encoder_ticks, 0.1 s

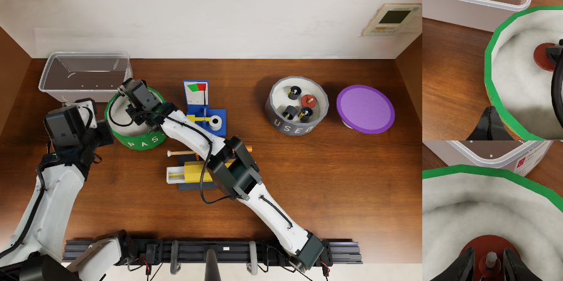R joints 48 154 136 -22 2 2, 470 268 94, 54 55 -63, 71 -70 0, 25. L joints 15 72 45 -17 -1 0, 346 342 168, 68 18 -71, 26 -97 0, 0. Camera 43 1 785, 39 1 -92, 1 -100 0
2598,3803,3600,1798,2076,2070,25,2224,2867,2555,1855,2039,2048,0

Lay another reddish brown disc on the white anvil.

2599,3782,3586,1798,2077,2078,26,2224,2867,2555,1855,2039,2048,0
